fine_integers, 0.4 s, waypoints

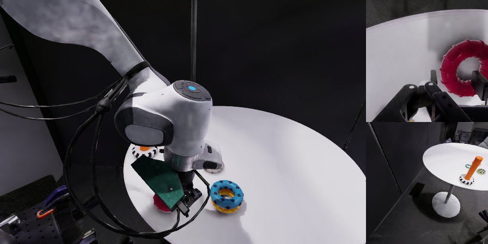R 423 -209 47, 0 18 -98, 0 98 18, 51. Camera 190 -492 494, 60 64 -48, 72 -69 -2
42312,-20922,4730,-33,31280,2858,5091

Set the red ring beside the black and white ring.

42731,-20574,1593,94,31338,2677,5038
